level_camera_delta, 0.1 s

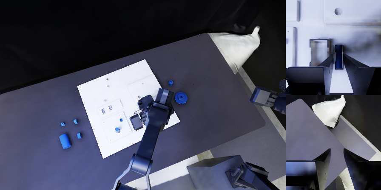R 487 611 240, 19 82 54, 94 0 -34, 28. L 29 769 224, -15 93 33, 91 0 42, 21. Camera 799, 0 92 39, 100 0 0

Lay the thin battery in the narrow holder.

R500500500500500500501 L500495500500501500501
